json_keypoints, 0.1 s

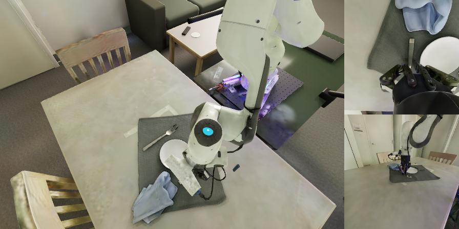R 564 152 19, 0 0 -100, 1 -100 0, 25. Camera 762 260 736, -34 -44 -83, -79 61 0
{"arm": {"points": [564.5, 152.3, 139.1, 563.9, 174.7, 19.1, 564.3, 129.8, 19.1]}}

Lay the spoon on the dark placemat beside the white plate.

{"arm": {"points": [562.5, 151.1, 153.0, 561.9, 173.3, 33.0, 562.3, 128.8, 33.0]}}
